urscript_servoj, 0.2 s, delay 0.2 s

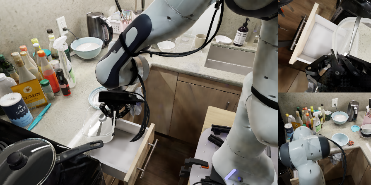R joints 9 10 -7 -138 33 145 37, 485 50 60, 0 29 -96, 88 45 13, 7. Camera 167 482 674, 32 -69 -65, -91 -42 0
servoj([0.1554, 0.1793, -0.1302, -2.4168, 0.5754, 2.5304, 0.6445])
rq_move(236)

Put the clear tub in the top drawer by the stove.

servoj([0.2212, 0.0139, -0.0895, -2.7410, 0.8561, 2.7954, 0.8234])
rq_move(254)
